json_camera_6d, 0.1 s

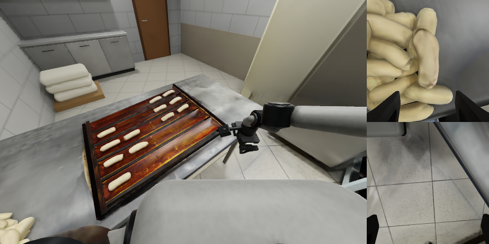R 250 95 527, 2 67 74, 1 -74 67, 89. L -521 324 274, -9 51 86, 95 -21 23, 48. Base. Camera 568, 0 -69 -72
{"right": {"position": [0.250, 0.095, 0.527], "rotation": [-1.000, 0.004, 0.021, 0.011, -0.742, 0.670], "gripper": 0.089}, "left": {"position": [-0.521, 0.324, 0.274], "rotation": [-0.296, -0.836, 0.462, 0.951, -0.210, 0.229], "gripper": 0.048}, "base": [0.000, 0.000, 0.000]}

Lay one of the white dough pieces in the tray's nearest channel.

{"right": {"position": [0.250, 0.095, 0.527], "rotation": [-1.000, 0.004, 0.019, 0.010, -0.742, 0.670], "gripper": 0.089}, "left": {"position": [-0.523, 0.327, 0.274], "rotation": [-0.306, -0.835, 0.458, 0.947, -0.220, 0.233], "gripper": 0.048}, "base": [0.000, 0.000, 0.000]}
